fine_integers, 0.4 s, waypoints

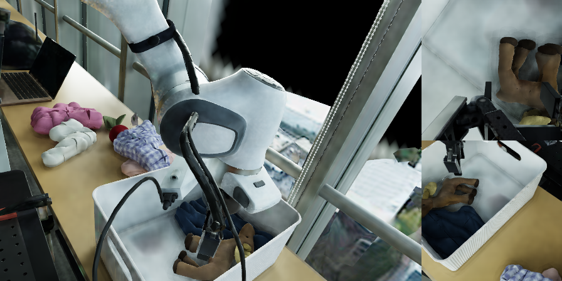R 579 -175 123, -2 1 -100, 71 70 -1, 59. Camera 293 -411 554, 61 63 -48, 78 -58 22
57874,-17466,12298,-11995,-28791,-25,5852

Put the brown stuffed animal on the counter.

58356,-17429,3057,-11467,-29175,-84,5874
